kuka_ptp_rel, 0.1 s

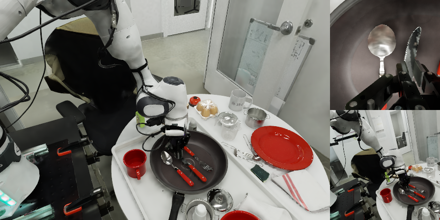R joints 33 64 -21 -111 47 166 55, 533 8 44, 2 -15 -99, 98 19 -1, 16. Camera 213 -458 751, 37 68 -64, 88 -48 0

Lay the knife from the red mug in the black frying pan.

PTP_REL {A1 -0.07, A2 0.13, A3 0.08, A4 0.11, A5 0.02, A6 0.04, A7 -0.02}
GRIP(0.0)
